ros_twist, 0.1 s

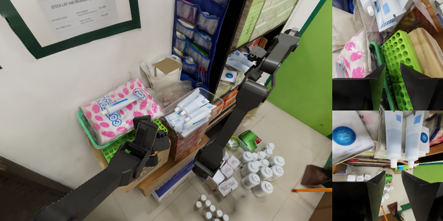R 165 -748 156, 42 -36 -83, 2 -92 40, 29. L 224 -134 100, 56 -53 -64, -59 29 -76, 27. Camera -65 10 663, 48 -38 -79, -63 -78 0

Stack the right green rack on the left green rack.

right_twist: {linear: {x: 0.000, y: 0.000, z: 0.000}, angular: {x: 0.00, y: 0.00, z: 0.00}}
right_gripper: {position: 0.030}
left_twist: {linear: {x: -0.026, y: -0.044, z: -0.061}, angular: {x: 0.19, y: -0.24, z: -0.09}}
left_gripper: {position: 0.028}
